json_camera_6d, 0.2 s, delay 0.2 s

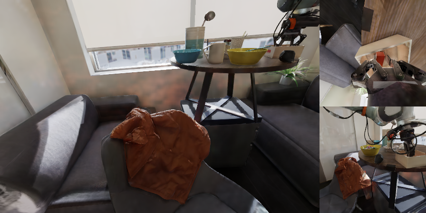R 736 -327 769, 17 77 61, -84 -21 50, 39. Camera 148, -6 -88 -47
{"arm": {"position": [0.736, -0.327, 0.769], "rotation": [-0.521, 0.599, -0.608, -0.836, -0.215, 0.505], "gripper": 0.039}}

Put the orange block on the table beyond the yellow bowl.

{"arm": {"position": [0.735, -0.324, 0.766], "rotation": [-0.524, 0.592, -0.613, -0.835, -0.215, 0.506], "gripper": 0.039}}
